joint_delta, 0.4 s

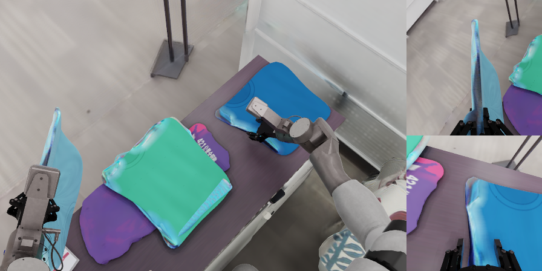R joints -4 26 19 -78 -11 28 35, 451 -490 49, 66 -2 -75, 16 -97 18, 47. L joints -52 40 39 -110 -19 68 -27, 562 114 424, 72 -38 -58, -67 -62 -42, 10. Camera 142 58 1195, 32 -32 -89, -71 -71 0

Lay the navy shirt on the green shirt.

R519499487565498453489499 L500500500500500500500490
